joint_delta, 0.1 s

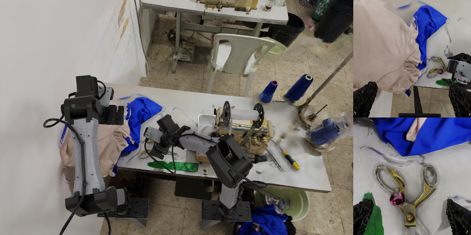R joints 43 104 61 -18 -19 -29, 272 105 58, 13 55 -82, 97 -24 -1, 94. L joints 12 77 98 -85 6 10, 271 263 309, 44 -1 -90, 0 -100 1, 94. Camera -138 17 988, 52 -1 -85, 2 -100 3

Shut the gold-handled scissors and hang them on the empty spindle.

R503514499511503508500
